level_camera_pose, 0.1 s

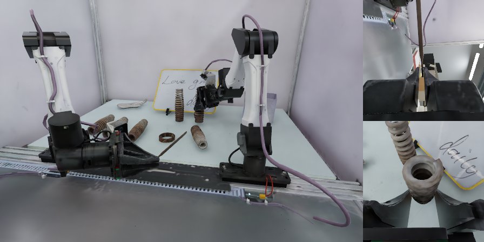R 86 308 1010, -61 32 72, 77 2 64, 47. L -61 252 421, 97 4 23, 6 -99 -8, 4. Camera 403, 0 36 93, 100 0 0
R521577503439532572577502564047 L485563355597504523506401492004

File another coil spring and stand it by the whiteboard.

R524575508446524581583497556001 L485562356597503523505400493000
